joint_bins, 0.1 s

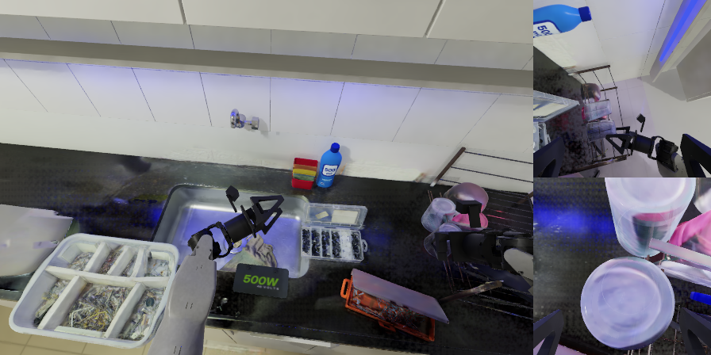R joints 27 -65 1 119 -84 -42 -38, 432 -419 169, 48 -6 -87, 1 -100 8, 89. L joints -9 6 -5 -100 77 52 21, 505 29 229, 49 -87 10, -21 0 98, 89. Torso joints -45. Base. Head 0 54. Camera 160 59 821, 59 0 -80, 0 -100 0

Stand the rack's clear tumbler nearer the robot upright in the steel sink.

123 126 134 126 127 135 128 246 128 128 128 128 128 128 128 252 128 128 128 128 128 128
